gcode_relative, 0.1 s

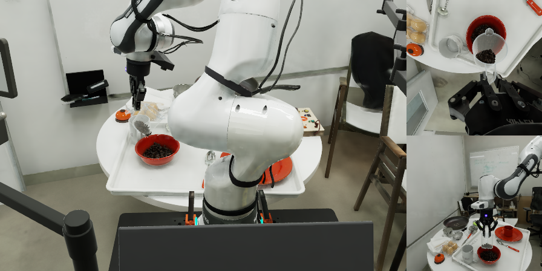R 526 263 234, -6 13 -99, -94 -35 1, 22. Camera -620 81 833, 85 -3 -53, -4 -100 0

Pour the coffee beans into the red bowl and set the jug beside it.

G91 G1 X-4.2 Y4.6 Z-3.8 A5.4 B2.4 C1.3 S0.4
